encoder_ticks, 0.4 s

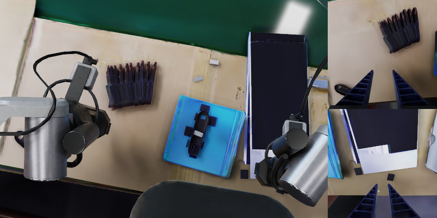R joints -26 -53 42 -127 -50 94 -29, 223 -206 54, 2 1 -100, 1 -100 -1, 23. L joints -45 73 -67 -138 37 72 13, 295 207 98, 37 -5 -93, -12 -99 0, 41. Camera 125 22 1117, 20 3 -98, 16 -99 0
1757,1441,2521,607,1483,3121,1717,23,1532,2882,1284,483,2467,2867,2192,41

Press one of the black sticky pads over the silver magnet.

1791,1410,2516,635,1473,3074,1799,24,1532,2882,1284,483,2467,2867,2192,42
